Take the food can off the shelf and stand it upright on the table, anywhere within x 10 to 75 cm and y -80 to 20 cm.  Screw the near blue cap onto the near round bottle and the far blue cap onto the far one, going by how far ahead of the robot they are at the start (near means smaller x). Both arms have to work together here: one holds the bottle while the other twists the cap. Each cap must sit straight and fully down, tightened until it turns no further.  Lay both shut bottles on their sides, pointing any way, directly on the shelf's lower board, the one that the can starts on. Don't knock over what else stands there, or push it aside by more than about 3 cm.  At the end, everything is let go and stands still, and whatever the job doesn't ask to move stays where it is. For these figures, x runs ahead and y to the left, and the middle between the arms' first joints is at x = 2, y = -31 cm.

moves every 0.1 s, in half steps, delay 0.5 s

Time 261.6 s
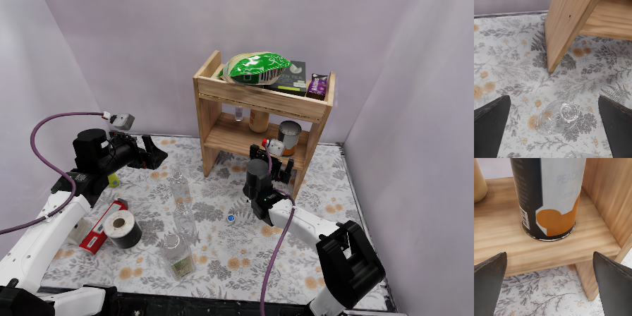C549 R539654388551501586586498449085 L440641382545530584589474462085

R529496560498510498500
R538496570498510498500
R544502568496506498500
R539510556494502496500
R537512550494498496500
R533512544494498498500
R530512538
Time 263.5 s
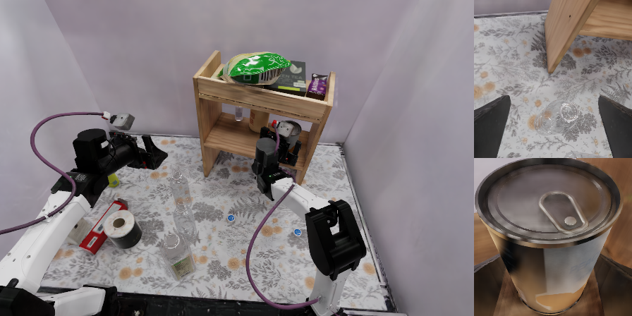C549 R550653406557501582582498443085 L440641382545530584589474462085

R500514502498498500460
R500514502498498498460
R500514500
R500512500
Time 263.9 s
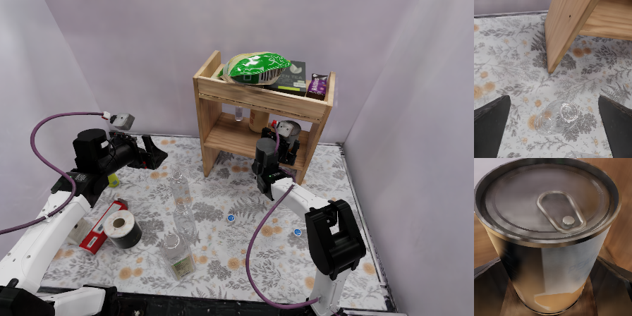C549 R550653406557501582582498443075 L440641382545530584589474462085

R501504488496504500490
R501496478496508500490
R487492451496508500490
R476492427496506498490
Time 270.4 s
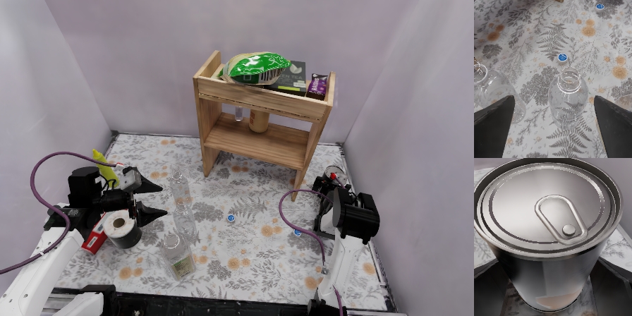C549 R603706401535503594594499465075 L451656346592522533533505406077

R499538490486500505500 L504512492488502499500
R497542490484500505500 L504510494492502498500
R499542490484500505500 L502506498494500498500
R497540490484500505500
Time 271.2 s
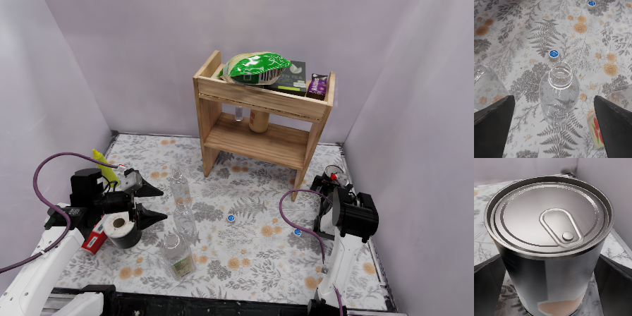C549 R603703402534496594594499466084 L451658344592523530531499405077

R500504496
hold
R500494500
R500494500
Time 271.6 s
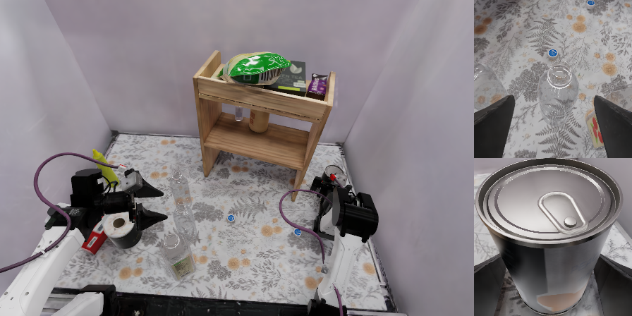C549 R603707401533502594594499467084 L451659344592523530532498405077

R500494500
R500494500
R500494502
R502494502
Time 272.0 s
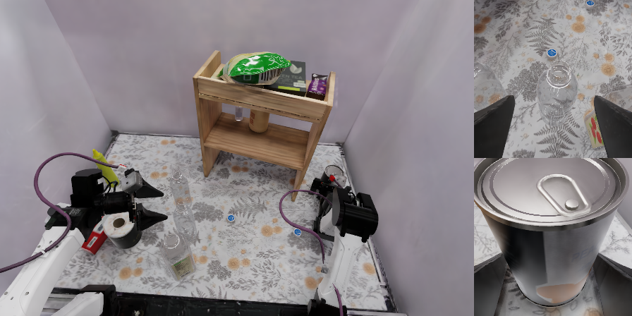C549 R603709401533504594594499467084 L451659344592523530532497405077

R502494502
R500494502
R500494502
R500494502
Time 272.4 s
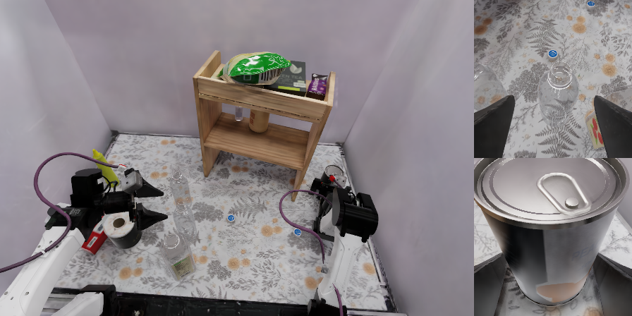C549 R603709401533504594594499467084 L451658344592523530532498405077

R500496502
hold
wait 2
R495518486484502505500 L503502510508500498500
R492538472469502510500 L505502520518500495500
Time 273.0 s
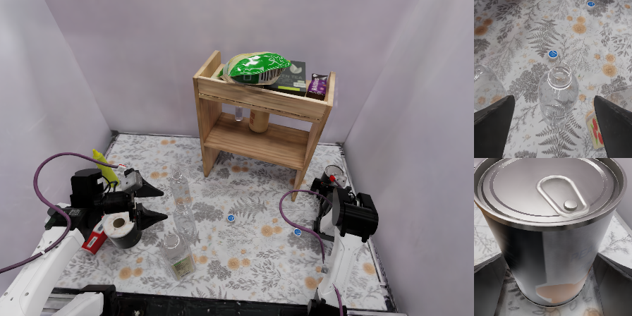C549 R603708401533503594594499467084 L451658344592523531532498405077

R483522447459502514500 L511526517518500493500
R480488431457502514500 L513546515516500491500
R483480439465502512500 L511536511512500493500
R481462445470498506500 L509536512512498493500
R477466445470496504500 L509532516516498491500
R477488445470496502500 L509532514512498493500
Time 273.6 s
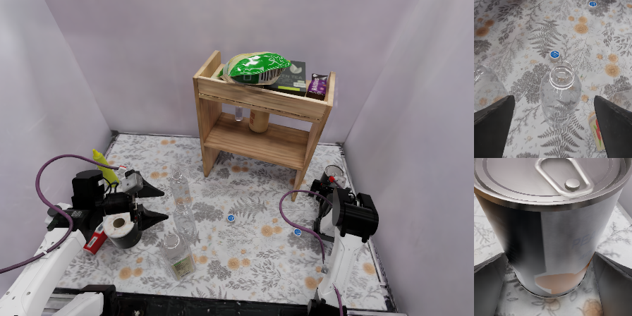C549 R602711397533514593594499467084 L452663345593520531532501405077

R463488440472488496500 L509536514508498494500
R446500435473478487500 L507524516512498493500
R438518429469474486500 L507528516512498493500
R430516428469468482500 L507536514508496494500
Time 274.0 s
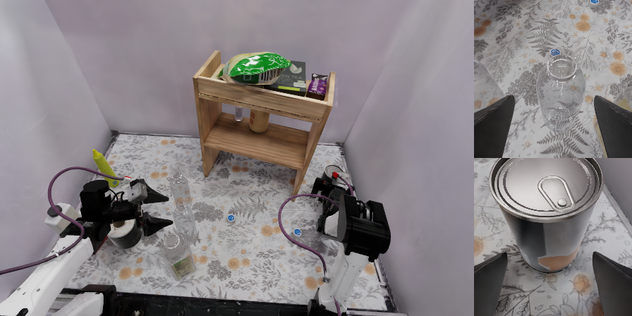C549 R600704391533524591594499467084 L454670345594517531531503405077

R428510430469464478500 L507534516510496493500
R441512441471468482500 L505522516510496495500
R440518437469464480500 L507524522510494495500
R440524433465462478500 L511524525512492495500
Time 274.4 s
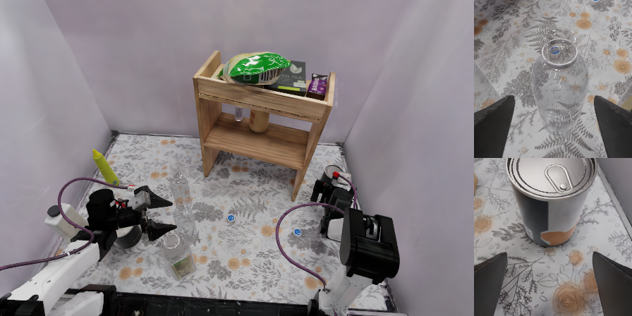C549 R595701382529532590596493472084 L455678344594514531531503405077

R436530424461458476500 L521540525506490498500
R431526422458454474500 L528548526502490498500
R438524427458452474500 L532540526500492500500
R444530427456452474500 L531538524498492500500
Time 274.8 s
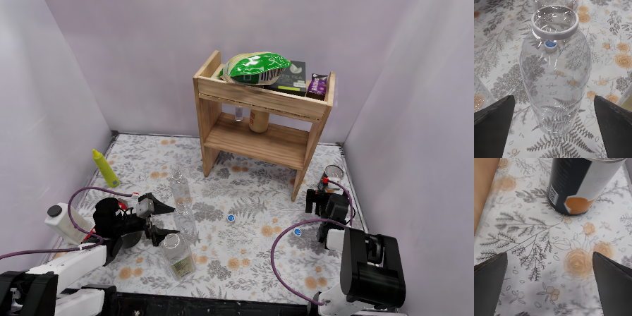C549 R586700373518540590598482489084 L457685344595511530530502405077

R448532431454452475500 L517520523502490500500
R450524437456452474500 L507504524504490500500
R455512446460450474500 L497494524506488500500
R457498456464450474500 L495494522506490500500
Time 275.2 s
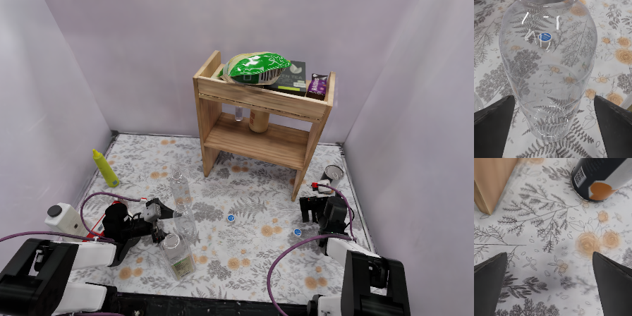C549 R578699365506550586595471510084 L462695344596512527527497404077

R464496460464450474500 L495496520504490500460
R464496460464450474500 L495498520502490502460
R468498460465452476500 L497500516500492502460
R470500458463452476500 L499502512500494502460
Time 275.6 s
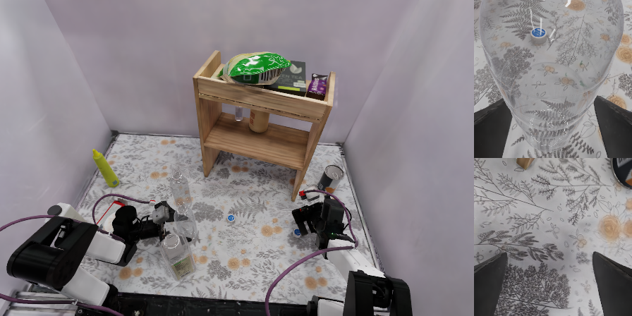C549 R573703357496564577589467532084 L465697344596512526527497404077

R472502458461452476470 L498500508500496500460
R474504459459452476470 L500500508500498500460
R476506459459452476478 L498504498488498503490
R480506459458452474500 L497510488476500505490
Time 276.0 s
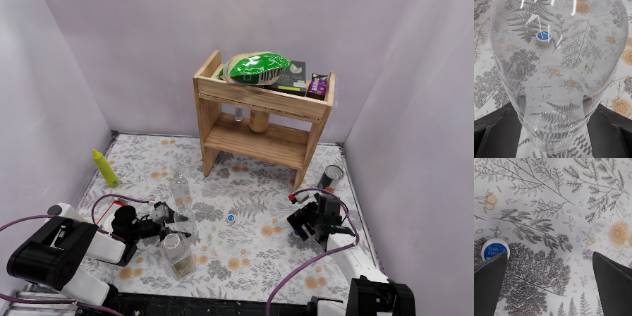C549 R569702354490575566575463554084 L464696345595512529530498405055

R484506459458452474500 L497480486476500505490
R488504459458452472500 L497454486480502505490
R492502460458454474500 L500426496490500503490
R494500462460456474500 L502416502498500502490
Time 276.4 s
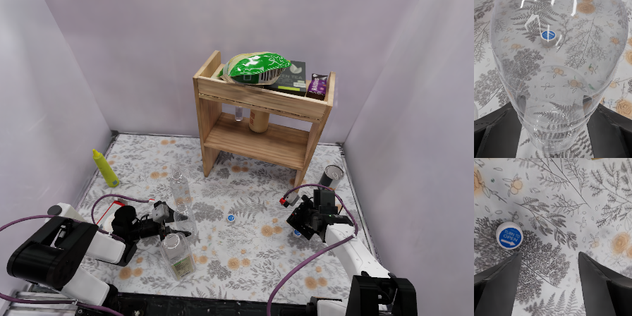C549 R566701352486585551559465573055 L464696346594512531531498405055

R498498464467464478500 L500444502
R498498466469466480500 L505450510502496506490
R498496466469468480500 L509446522514494507490
R498496470469470482500 L512436529522492507490
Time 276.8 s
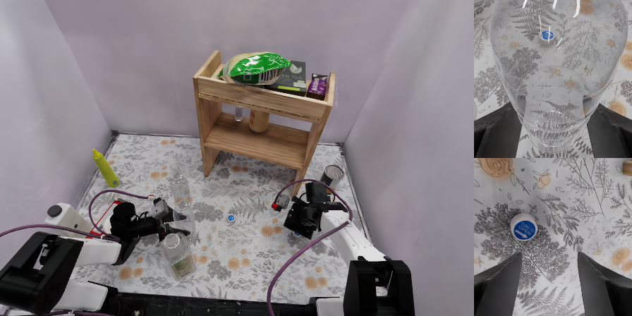C549 R563702350486594533536474590055 L464687346594514532533496406055

R498494472467466480500 L520436537533492512490
R498494470465464480500 L528450538537490516490
R495494476465464480500 L535458544541486522490
R491496480467464480500 L537460548546484525490
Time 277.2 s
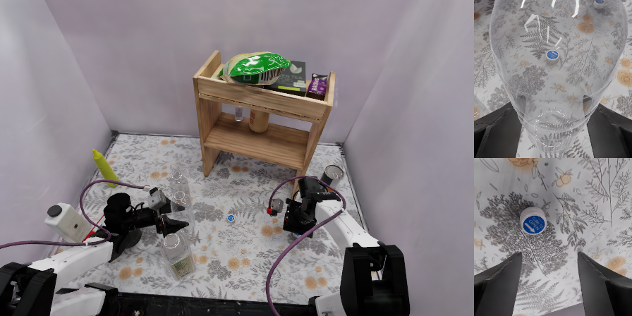C549 R562703348490597522523481595055 L464680348592515535536496407055

R495494478473472485500 L535454554550480527490
R501492474479480489500 L535450556552478529490
R504490472484488493500 L535446550554478531490
R505488474486492493500 L535442546556478531490
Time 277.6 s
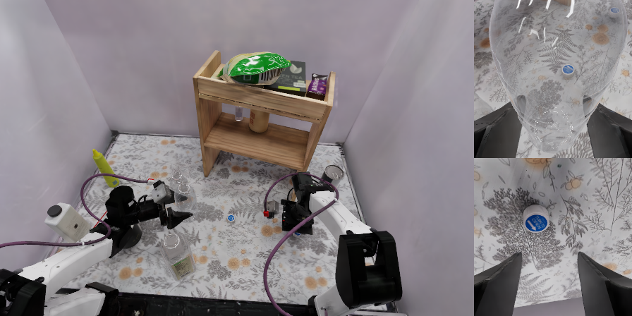C549 R561703349495599511508490599055 L468673352590515540538512408055

R505488476488494495500 L530438542556478531490
R503488478488494495500 L528436538556478533490
R503492478488494497500 L524432535554476533490
R501496478490496497500 L522426529556476533490
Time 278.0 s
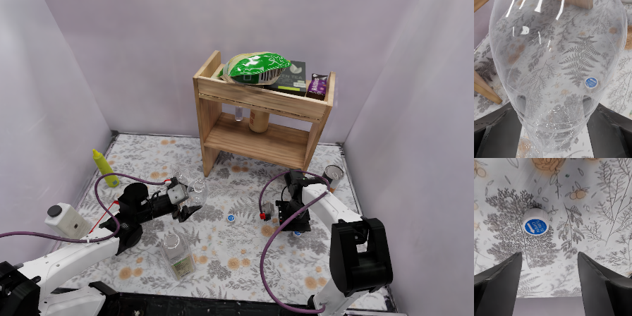C549 R560704350498600504499496600055 L476667358586517549541535416055

R501500482492498498500 L519424521554476533490
R501502486494500498500 L517424517552476533490
R502502492 L507440516539482524490
L507444510535484520490
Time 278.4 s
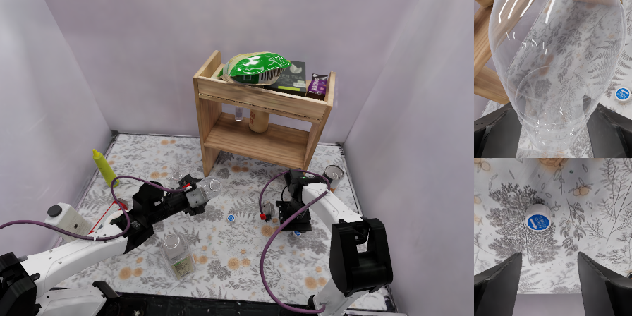C549 R560702349500600502497497600055 L483660361580516558539559430055

L504450506529488516490
L514448499527492515490
L516448497525496511490
L512454499520496507490
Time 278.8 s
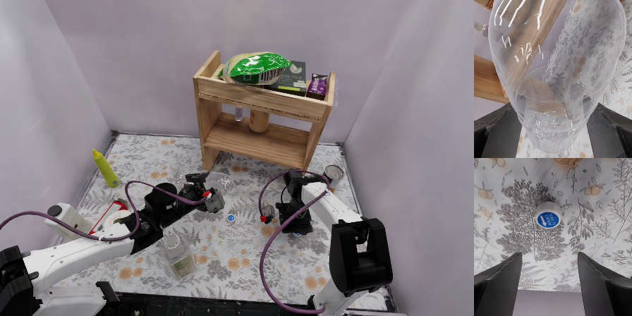C549 R560702346501600498496502600055 L488652362572513568534579449055

L510460499516496505490
L512460497514498503490
L514458495514500501490
L514458495514500501490
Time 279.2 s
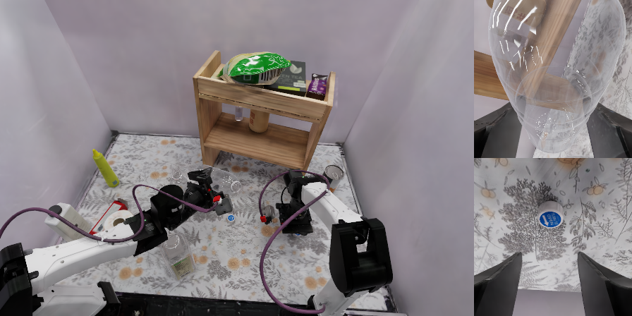C549 R560702346501600498496502600055 L489648361568511572529586458055

L512464495512500501490
L510466497512500499490
L506470500510502499490
L504472502508502498490
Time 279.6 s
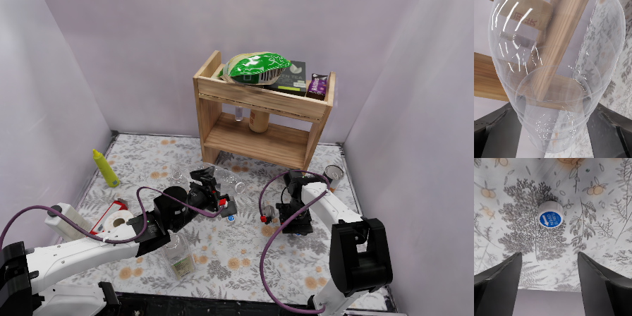C549 R560702346501600498496502600055 L491646361567511573528588462055

L506472502508502498490
L506472502508502498490
L506474502506502496490
L504480500506502496490
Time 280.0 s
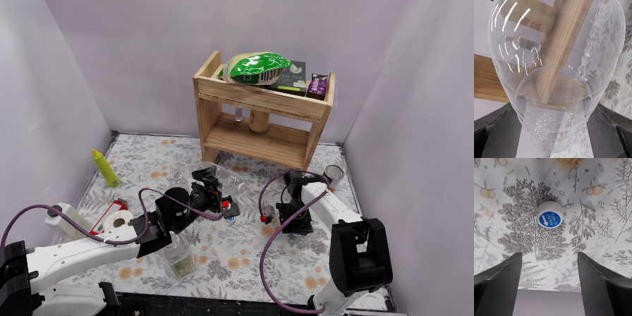C549 R560702347501600499496501600055 L491645360567510574526590464055

L502488500
L502492500
L502494500
hold
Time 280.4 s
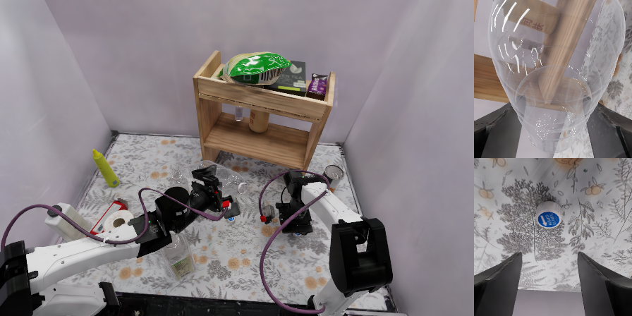C549 R560702347501600499496501600055 L492643360567509574526590466055

hold
hold
hold
L500504500
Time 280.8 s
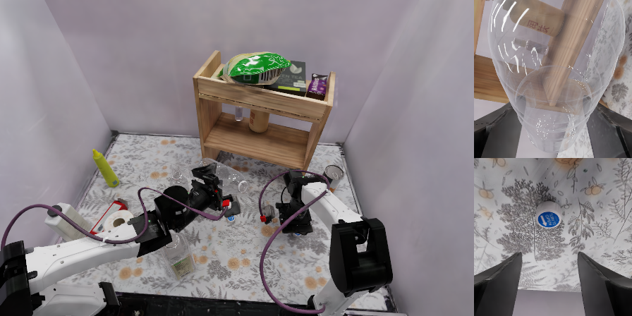C549 R560702347501600499496501600055 L492642361567506574527591467055

L500504500
L500504498
L500504498
L500504500
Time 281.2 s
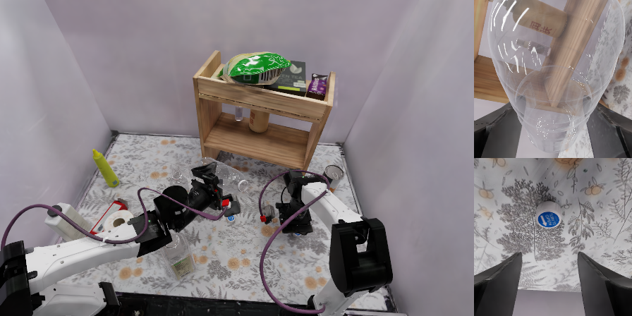C549 R560702347501600499496501600055 L492641361567506574528591468055

L500504500
L500504500
L500504500
L498504500
L498504500
L498504500
R499512510504500502500 L498504500
R497524522510498501500 L498504500
R499544518508500502495 L498504500
R501556512506500502495 L498504500
R502558502502500500500
R502554498498500500500
R500532504
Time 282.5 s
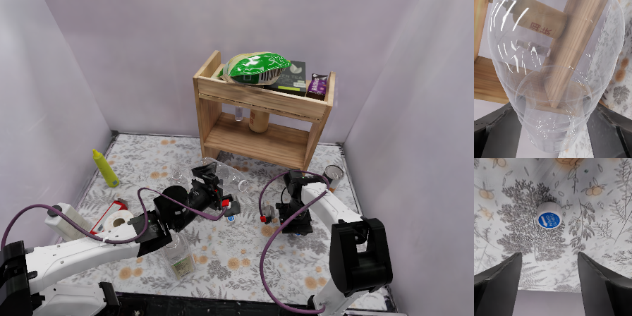C549 R560703347501600499496501600055 L492641360567506574528591468055

R501514510
R501500512 L500504500
R501496510
R500496506
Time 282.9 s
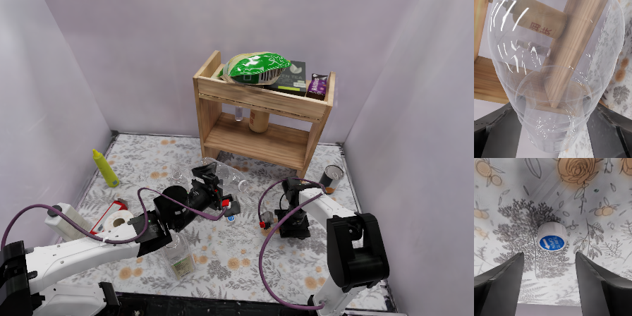C549 R561713345501600497496503600050 L492641360567506574528591468055

R500496506
R500496506
R500496504
R500496504
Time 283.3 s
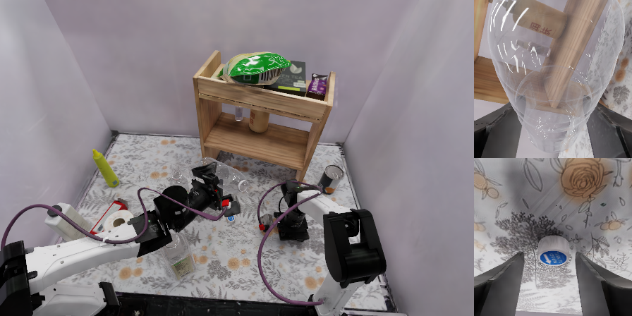C549 R561715345501600497496503600050 L492641360567506574528591468055

R498496504
R498496502502498500460
R498498502502498500460
R500498502502500500460
R500496502502500500472
R500498500502500500472
R500498500502500500472
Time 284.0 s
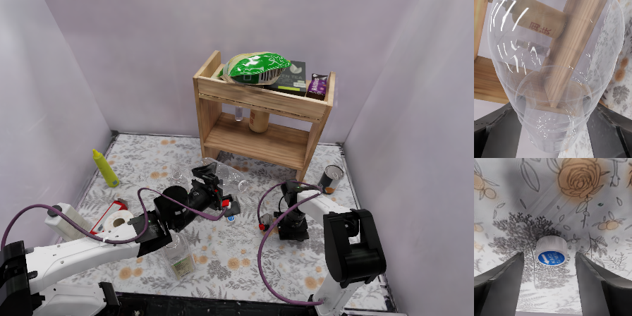C549 R561715346501600498496502600040 L492642360567506574528591468055

hold
hold
hold
hold
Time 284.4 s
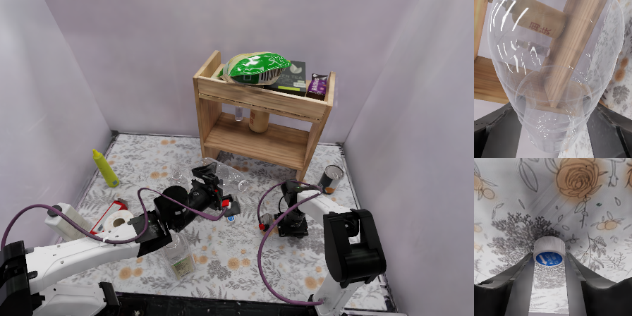C549 R561715346501600498496502600029 L492642360567506574528591468055

R503488488494498498490
R505476478488498499490
R497448484504490500490
R488424497520480503490
R478410493534472504490
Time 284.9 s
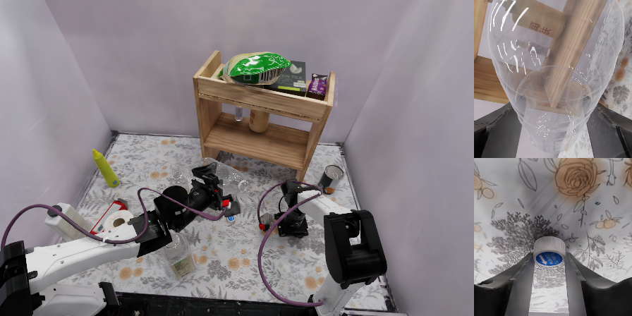C549 R561714346501600499496501600029 L492642360567506574528591468055

R472416474534464504490
R467432452530462502490
R467438450526460501490
R466436458528462500490
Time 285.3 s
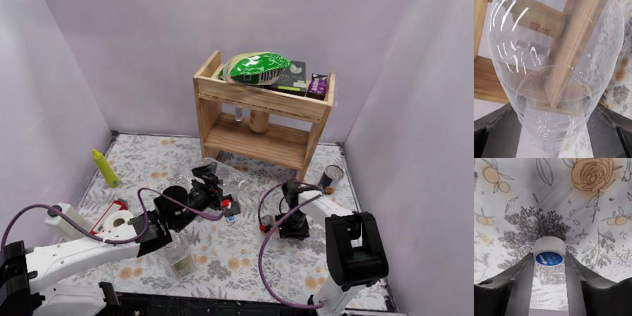C549 R561710344500600500494500600029 L492642360567506574528591468055

R464432464530462500490
R462430468532462500490
R460428470532464500490
R457424476532464500490
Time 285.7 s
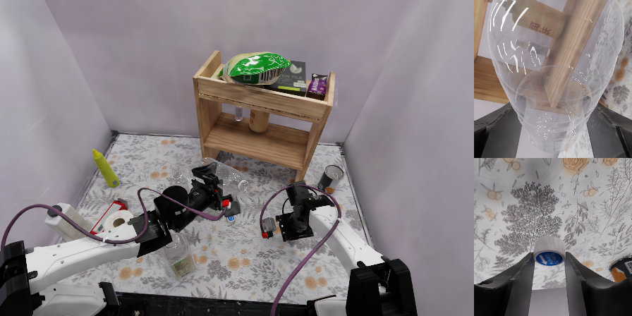C549 R556694339495597525477475594029 L492642360567506574528591468055

R455420481534466498490
R451412487536466498490
R448398493540466500490
R444382501542468502490
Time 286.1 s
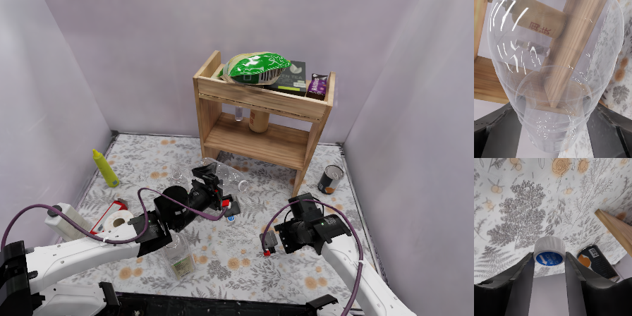C549 R551682335487590541463458583029 L492642360567506574527591468055

R440370505546468503490
R434366506546468503490
R430364506546466505490
R426364508546468507490
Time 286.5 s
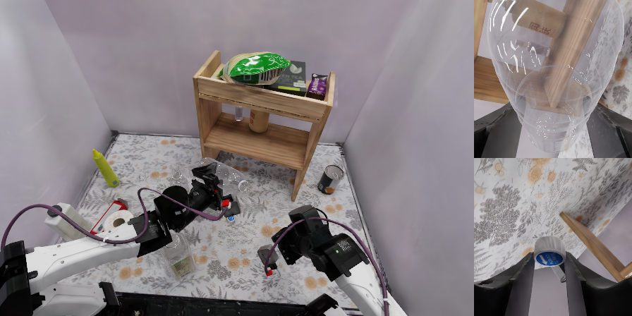C549 R543672330477582552449444566029 L492642360567506574527591468055

R424358510547468509490
R427364512545472511490
R429368514541474512490
R435384518535478510490
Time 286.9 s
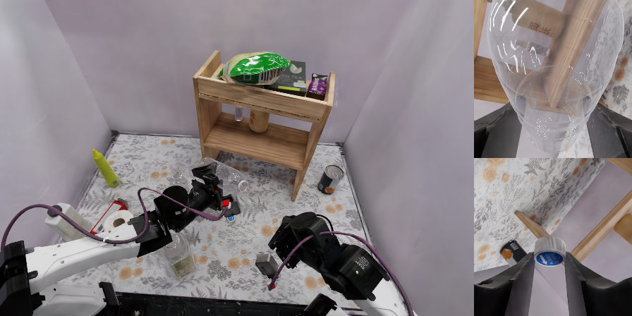C549 R534656328464570561440432543029 L492642360567506574527591468055

R439394515533480508490
R443402513529484510490
R445406511527484511490
R457422510521490511490
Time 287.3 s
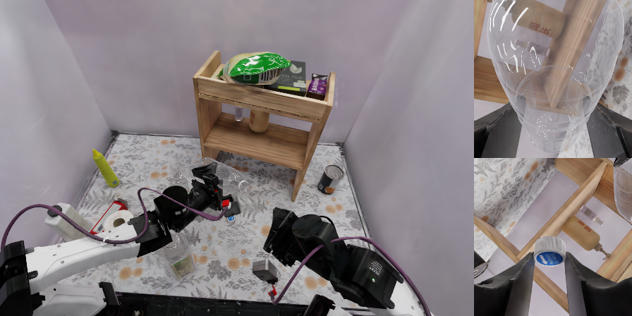C549 R525640326451557566437424520029 L492642360567506574527591468055

R469436512517494511490
R477452511513496509490
R480458509511498509490
R482458509511498509490
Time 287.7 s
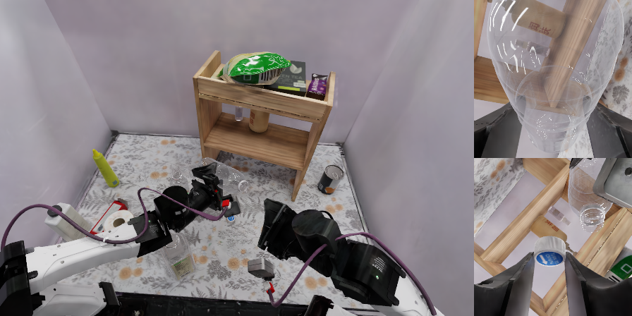C549 R518630327444550566437423505029 L492642360567506574527591468055

R482458509509500510490
R484462509509500510490
R488472507506500508490
R494488504
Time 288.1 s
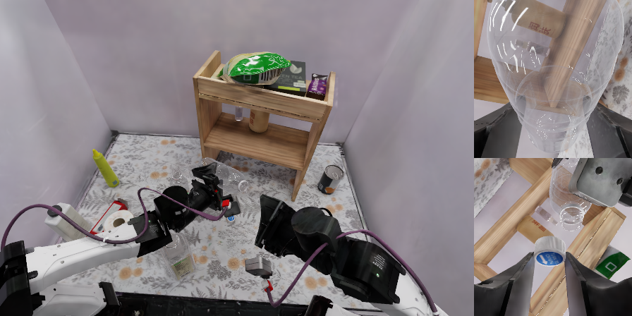C549 R517629327443549566437423502029 L492642360567506574527591468055

hold
hold
hold
R502504498
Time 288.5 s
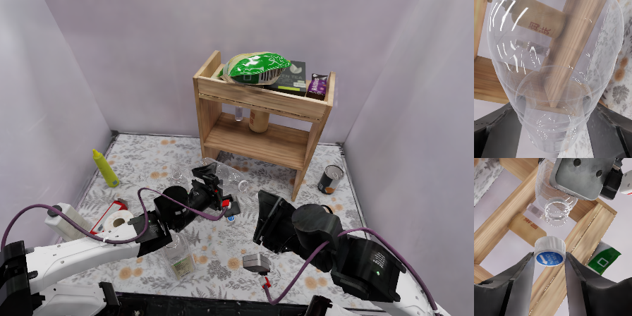C549 R515624328441544567440420499029 L492642360567506574527591468055

R502504498
R502504498
R502504500
R502504500
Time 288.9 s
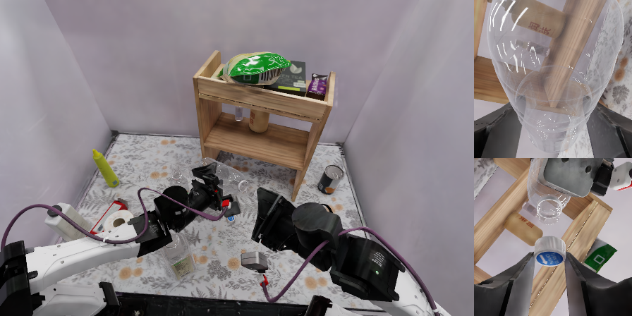C549 R515623329440543568441420498029 L492642360567506574527591468055

R502504500
R502504500
R500504500
R500504500
R500504500
R502504500
hold
R500504500
R488500509502498502490
R475496517504496506490
R468506534504498504490
R461518546502500502490
R464526540
R466528532
R471520526
R475518523500498502490
R477518523
R477520521498498500490
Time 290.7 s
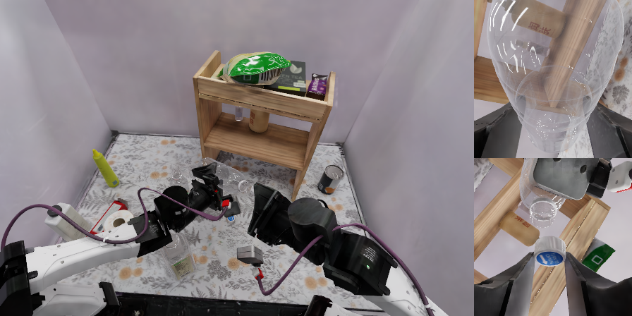C549 R512624334441542569441420498029 L492642360567506574527591468055

R483514517 L504500498
R487508513 L504500498
R490504507481512523490 L504498496
R490504507463526546490 L504498496
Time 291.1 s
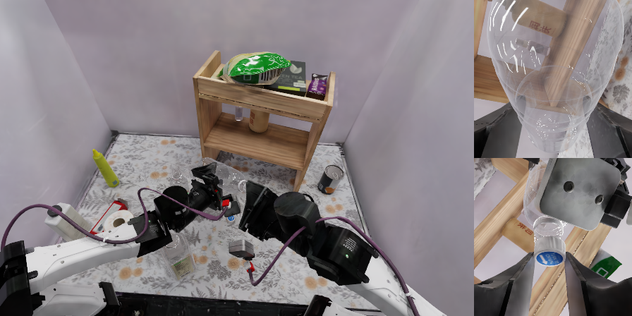C549 R509627336441544568440420499029 L492642361566506575528591468055

R490502507446538565490 L504498496
R492494506436546578490 L504494496
R494492504433550584490 L504494498
R494494502429552586490 L506494496
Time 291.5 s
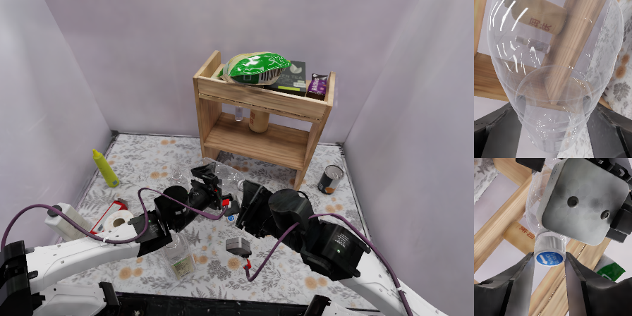C549 R507629338442545568439421500029 L491642361566506575527591468055

R496496502427552586490 L506494496
R496494502427554588490 L504494496
R494494502427552588490 L502494498
R492496502427552588490 L502494498
